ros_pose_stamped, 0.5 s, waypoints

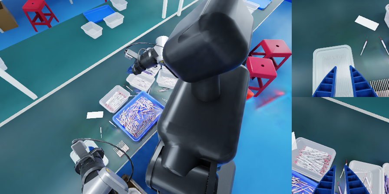R 414 -216 242, 70 12 -70, 17 -98 1, 15. L 366 277 198, 67 -27 -69, -38 -92 -2, 22. Camera 62 257 917, 22 -45 -86, -90 -44 0
right_pose: {position: {x: 0.4136, y: -0.2160, z: 0.2422}, orientation: {x: -0.920, y: -0.082, z: -0.383, w: 0.028}}
right_gripper: {position: 0.0147}
left_pose: {position: {x: 0.3661, y: 0.2774, z: 0.1976}, orientation: {x: 0.901, y: -0.182, z: 0.387, w: 0.070}}
left_gripper: {position: 0.0222}

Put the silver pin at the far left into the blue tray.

right_pose: {position: {x: 0.3479, y: -0.1860, z: 0.2235}, orientation: {x: -0.979, y: -0.121, z: -0.162, w: 0.013}}
right_gripper: {position: 0.0141}
left_pose: {position: {x: 0.4275, y: 0.1758, z: 0.0847}, orientation: {x: 0.907, y: -0.384, z: 0.162, w: 0.051}}
left_gripper: {position: 0.0216}
